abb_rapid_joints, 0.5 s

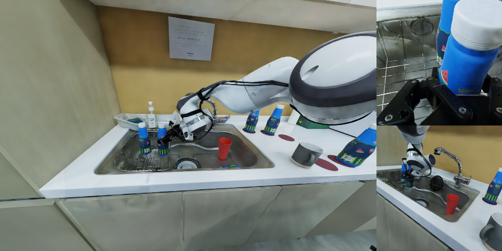R joints 7 59 29 -78 57 152 72, 704 470 3, 17 82 -55, 98 -22 -2, 64. Camera 122 382 379, 89 -13 -43, -12 -99 5
MoveAbsJ [6.5,58.9,29.4,-77.8,56.8,152.4,71.6], vmax, fine, tool0;
g_MoveTo 63.7;

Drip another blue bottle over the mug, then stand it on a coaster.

MoveAbsJ [2.0,42.1,30.6,-91.8,63.5,149.1,87.8], vmax, fine, tool0;
g_MoveTo 23.7;
